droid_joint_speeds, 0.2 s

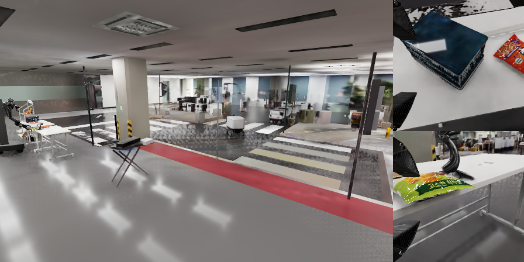R joints 24 -33 -8 -61 -153 -9 22, 230 -724 -6, 63 -66 -42, -29 30 -91, 67. L joints -138 136 -121 -142 -15 -1 -83, 314 398 355, 48 -12 -87, -84 21 -50, 79. Camera -1186 -7449 1100, 77 60 -22, 62 -79 0

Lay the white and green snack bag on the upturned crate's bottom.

[-0.77, -0.14, 0.24, 1.08, 0.05, 0.47, 0.06, 0.32, 0.00, 0.00, 0.00, 0.00, 0.00, 0.00, 0.00, 0.13]
